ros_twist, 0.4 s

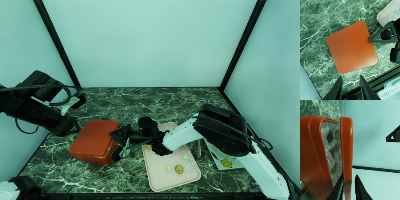R 239 176 88, 16 98 -14, 2 14 99, 21. L 199 291 201, 34 -18 -92, -49 -87 -1, 36. Camera -87 1 580, 76 1 -65, 0 -100 -1

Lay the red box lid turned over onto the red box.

right_twist: {linear: {x: -0.016, y: -0.070, z: 0.029}, angular: {x: -0.12, y: 0.02, z: 0.00}}
right_gripper: {position: 0.019}
left_twist: {linear: {x: 0.020, y: -0.012, z: -0.037}, angular: {x: 0.06, y: 0.12, z: 0.00}}
left_gripper: {position: 0.036}
